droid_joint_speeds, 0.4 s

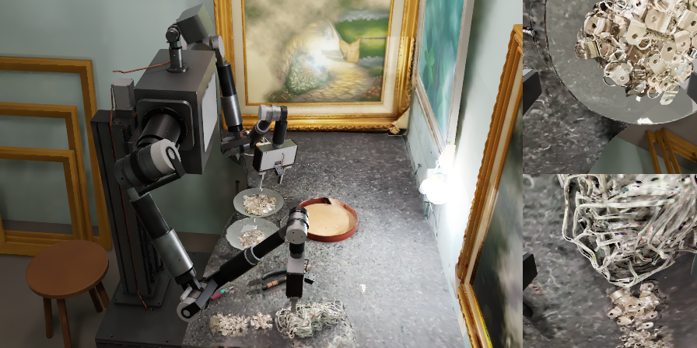R joints 119 -74 -85 -105 16 136 -1, 393 -415 84, 0 0 -100, 0 -100 0, 82. L joints -102 -101 150 -121 -18 139 -21, 273 131 88, -14 0 -99, -79 -60 11, 76. Camera 422 -1559 1287, -9 82 -56, 99 11 0

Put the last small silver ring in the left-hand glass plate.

[0.00, 0.00, 0.00, 0.00, 0.00, 0.00, 0.00, 0.00, -0.03, -0.08, -0.12, -0.03, 0.05, 0.14, 0.12, 0.00]
